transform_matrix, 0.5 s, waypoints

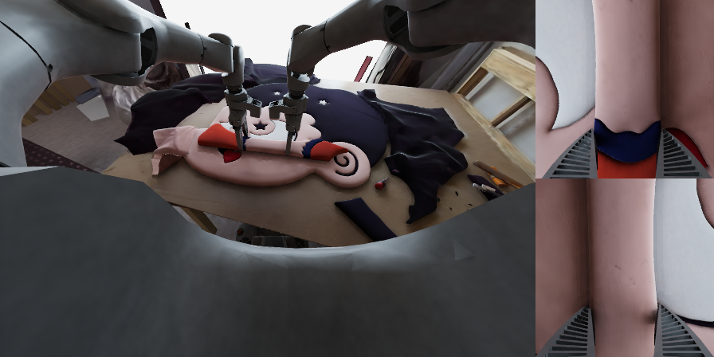R 335 -72 55, 0 0 -100, 98 -19 0, 82. L 373 147 55, 0 1 -100, -98 19 0, 82. Base. Head 0 54. Camera -227 27 557, 60 0 -80, 0 -100 0
right matrix: 0.186 0.983 -0.004 0.335 0.983 -0.186 -0.002 -0.072 -0.003 -0.003 -1.000 0.055; gripper: 0.082
left matrix: -0.192 -0.981 -0.001 0.373 -0.981 0.192 0.007 0.147 -0.007 0.002 -1.000 0.055; gripper: 0.082
base: 0.000 0.000 0.000
head: -0.001 0.939

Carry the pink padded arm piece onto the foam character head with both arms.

right matrix: 0.185 0.983 -0.002 0.336 0.983 -0.185 -0.005 -0.072 -0.005 -0.001 -1.000 0.047; gripper: 0.109
left matrix: -0.195 -0.981 -0.001 0.375 -0.981 0.195 0.011 0.147 -0.011 0.003 -1.000 0.049; gripper: 0.108
